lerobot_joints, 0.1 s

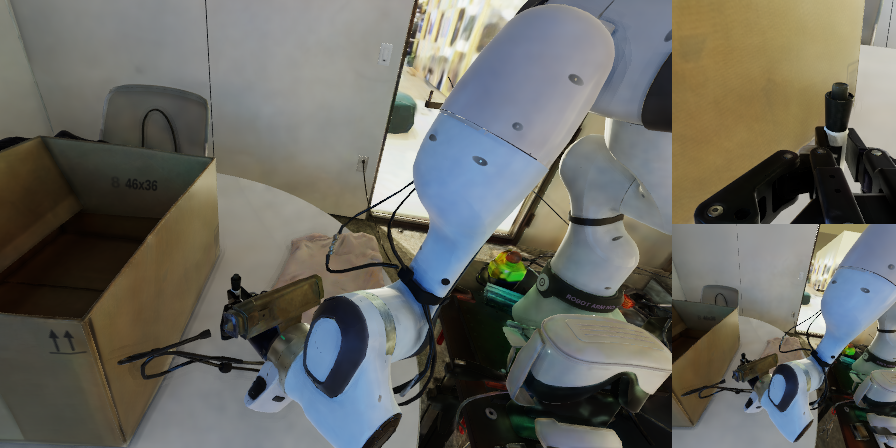R joints 35 46 -3 -113 -101 107 -17, 629 119 108, 74 -65 -18, -67 -74 -5, 17. Camera 458 538 551, 3 -85 -52, -98 -12 14
{"j1.pos": 34.8, "j2.pos": 45.6, "j3.pos": -3.3, "j4.pos": -113.4, "j5.pos": -100.7, "j6.pos": 107.4, "j7.pos": -17.3, "grip.pos": 19}

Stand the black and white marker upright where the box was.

{"j1.pos": 34.9, "j2.pos": 45.6, "j3.pos": -3.9, "j4.pos": -114.2, "j5.pos": -102.7, "j6.pos": 108.1, "j7.pos": -18.9, "grip.pos": 0}
